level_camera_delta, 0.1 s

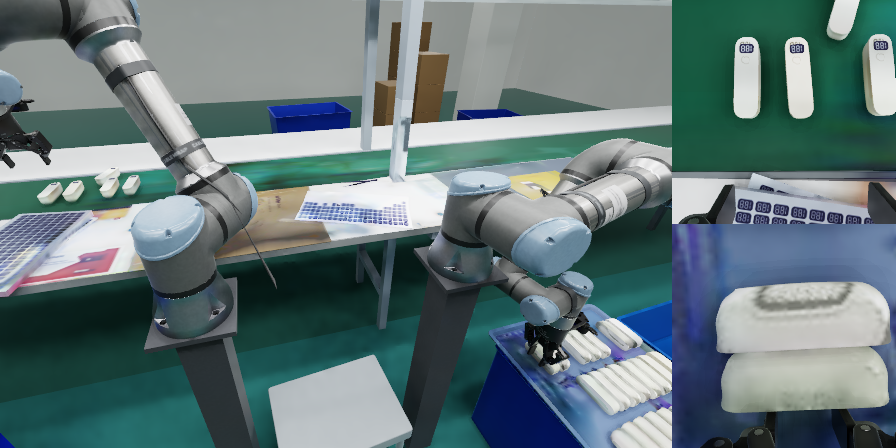R 631 886 634, -1 100 -1, 28 0 -96, 41. L -895 349 891, -7 95 30, 97 0 25, 88. Camera 511, 0 53 85, 100 0 0

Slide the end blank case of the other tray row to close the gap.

R532499510500500499499 L500500500
